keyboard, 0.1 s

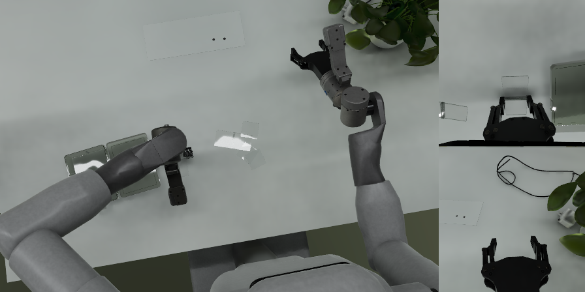R 240 1017 397, -25 58 77, 95 2 30, 72. L -114 1111 110, 0 100 -1, -99 0 -16, 46. Camera 1131, 0 99 13, 100 0 0

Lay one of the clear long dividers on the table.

L> x8
